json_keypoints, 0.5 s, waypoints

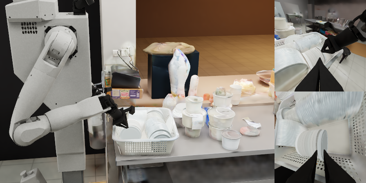R 320 -99 129, 54 25 -80, -11 -93 -36, 18. L 268 -5 191, 65 -71 -26, -72 -69 9, 0. Camera 152 -1744 936, 13 93 -34, 99 -14 0
{"right": {"points": [255.4, -128.9, 225.8, 322.2, -81.6, 136.0, 318.2, -117.0, 122.5]}, "left": {"points": [189.6, 81.2, 221.9, 260.4, -11.4, 191.8, 274.8, 2.3, 190.0]}}

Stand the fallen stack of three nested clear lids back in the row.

{"right": {"points": [251.6, -130.2, 250.9, 318.3, -82.8, 161.2, 314.4, -117.2, 147.8]}}
